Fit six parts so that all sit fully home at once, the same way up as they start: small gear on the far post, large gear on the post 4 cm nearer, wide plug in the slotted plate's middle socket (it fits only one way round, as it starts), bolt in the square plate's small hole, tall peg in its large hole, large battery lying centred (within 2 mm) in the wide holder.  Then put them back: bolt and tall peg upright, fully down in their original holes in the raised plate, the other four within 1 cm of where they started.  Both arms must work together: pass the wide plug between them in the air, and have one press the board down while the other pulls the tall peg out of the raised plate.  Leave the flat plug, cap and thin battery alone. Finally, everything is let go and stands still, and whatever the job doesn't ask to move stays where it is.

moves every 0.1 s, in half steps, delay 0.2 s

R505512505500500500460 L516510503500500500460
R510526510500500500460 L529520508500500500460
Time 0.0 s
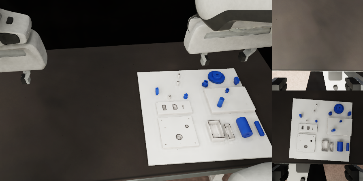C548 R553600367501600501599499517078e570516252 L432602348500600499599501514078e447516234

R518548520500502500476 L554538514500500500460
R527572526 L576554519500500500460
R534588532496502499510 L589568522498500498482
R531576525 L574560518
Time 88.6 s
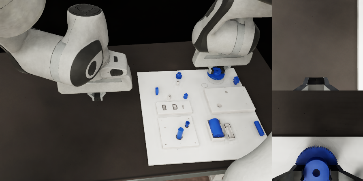C548 R577666429499600499599501511033e568535345 L475646375500600501600500509000e448515296

R412478454
R412486452
R414488453
R441488461
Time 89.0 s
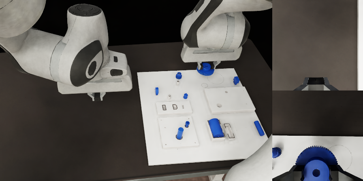C548 R565660427499600499599501511033e564531341 L475646375500600501600500509000e448515296

R441488462503504497490
R442488465505504497490
R442488467505504497490
R450488469505502497490
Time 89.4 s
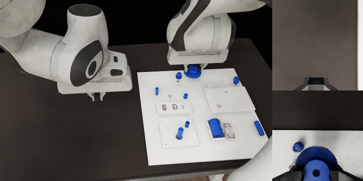C548 R553660423499600498599502511033e560530339 L475646375500600501600500509000e448515296

R461498471505502497490
R473504476505502497490
R480510477505502497490
R486512481505502497490
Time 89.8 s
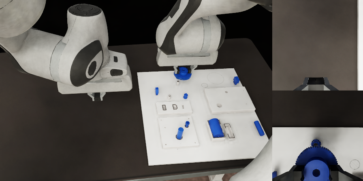C548 R544660420498600498599502511033e557529338 L475646375500600501600500509000e448515296

R489512483505502495490
R494512489503502495490
R500516492503502497490
R504516493503502497490
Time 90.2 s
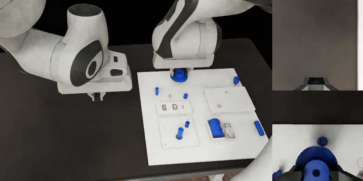C548 R541661418498600498599502511033e556529338 L475646375500600501600500509000e448515296

R507518495505502497490
R507516495505502497490
R507514495505502497490
R505512495503502497490
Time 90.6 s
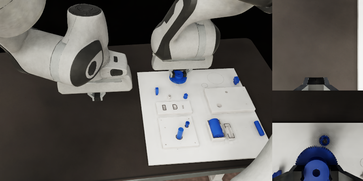C548 R541662418498600498599502511033e555530338 L475646375500600501600500509000e448515296

R505510495503502497490
R505510497505502497490
R505510497505502497490
R505510497505502497490
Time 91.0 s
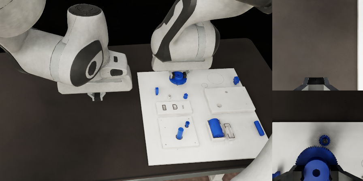C548 R541663418498600498599502511033e555530339 L475646375500600501600500509000e448515296

R505510495
R505510495
R505508495
R505506495
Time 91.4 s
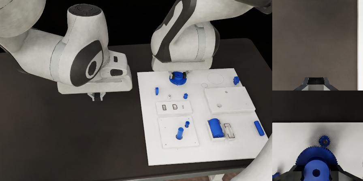C548 R541664418498600499599502510033e555530339 L475646375500600501600500509000e448515296

R505502497
hold
hold
hold
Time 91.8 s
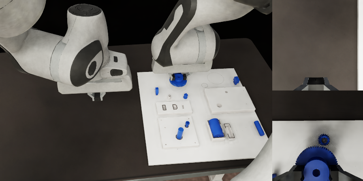C548 R541665417500600500600500510033e555531339 L475646375500600501600500509000e448515296

hold
hold
hold
hold
R498498502
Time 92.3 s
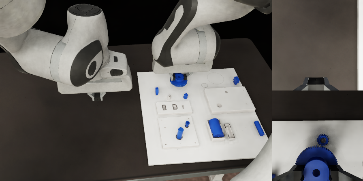C548 R541665417500600500600500510033e555531339 L475646375500600501600500509000e448515296

R498500502
hold
hold
hold
hold
R498502502
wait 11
R500504502
hold
hold
hold
hold
hold
hold
hold
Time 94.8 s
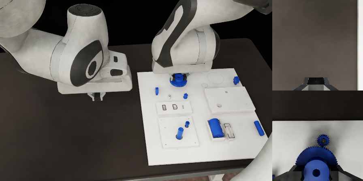C548 R541666417500600500600500510033e555531340 L475646375500600501600500509000e448515296

hold
hold
hold
R500500500
R500502500
hold
R500504500
R500504500
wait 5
R500504500
R500508498
R500510498
R500512498
R500514498
R500516498
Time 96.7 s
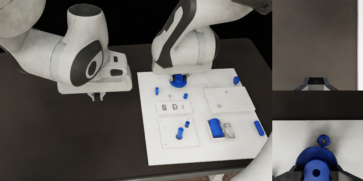C548 R541667417500600500600500510033e555532340 L475646375500600501600500509000e448515296

R500516500
R500512500
R500510502
R500506500
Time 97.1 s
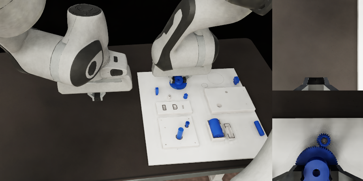C548 R541669417500600500600500510033e555533341 L475646375500600501600500509000e448515296

R500506500
R500504500
hold
R500504500
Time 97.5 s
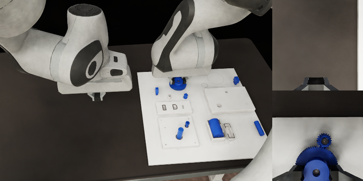C548 R541670417500600500600500510033e555533342 L475646375500600501600500509000e448515296

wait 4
R500500500500500500515
R500500500500500500515
R500500500500500500515
hold
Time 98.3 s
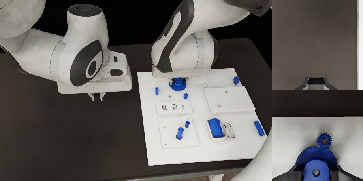C548 R541671417500600500600500510038e555534342 L475646375500600501600500509000e448515296

hold
hold
hold
hold
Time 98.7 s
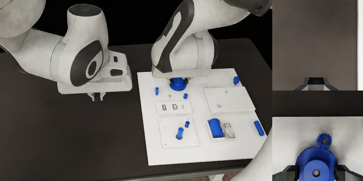C548 R541671417500600500600500510047e555534342 L475646375500600501600500509000e448515296

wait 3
R500480500
R500462500
R522442501506500499500
R544426497512500501500
R574434491522500503500
R600450483528498502500
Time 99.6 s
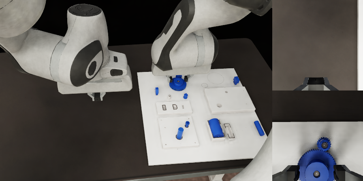C548 R542668419500600502600500510047e555533341 L475646375500600501600500509000e448515296

R608468474530498502500
R607480470530498502500
R600484473530498504500
R595484476530498504500
